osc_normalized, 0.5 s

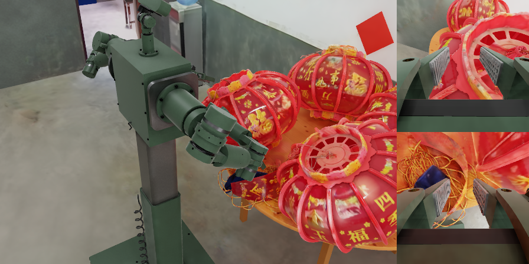R 515 -132 191, 46 -25 -85, -9 -97 23, 37. L 591 429 374, 89 -24 -39, -5 -89 45, 49. Base. Head 0 34. Camera -431 -1134 1298, 43 71 -56, 86 -52 0

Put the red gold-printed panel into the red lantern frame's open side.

[0.042, -0.014, -0.032, 0.000, -0.001, -0.002, 0.08, 0.032, -0.006, -0.026, 0.009, -0.011, -0.011, -0.17, 0.002, -0.001, 0.001, 0.000, 0.000]
